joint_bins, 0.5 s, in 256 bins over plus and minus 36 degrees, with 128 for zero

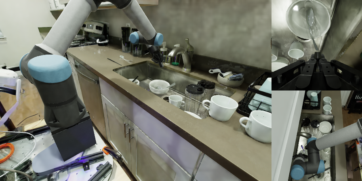R joints -169 -44 83 -132 -125 272, 713 127 33, 16 -55 -82, 98 15 9, 1. Camera -41 -499 362, 54 68 -50, 78 -63 0

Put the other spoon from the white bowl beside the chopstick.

122 138 146 82 134 93 1
